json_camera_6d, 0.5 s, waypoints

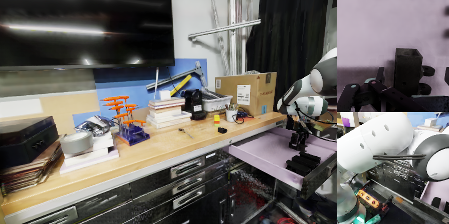R 775 212 808, 7 97 23, -90 16 -41, 83. Camera 657, -7 -97 -23
{"arm": {"position": [0.775, 0.212, 0.808], "rotation": [0.437, 0.175, -0.882, -0.897, 0.159, -0.413], "gripper": 0.083}}

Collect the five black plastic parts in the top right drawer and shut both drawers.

{"arm": {"position": [0.751, 0.126, 0.785], "rotation": [0.448, 0.162, -0.879, -0.891, 0.160, -0.425], "gripper": 0.083}}
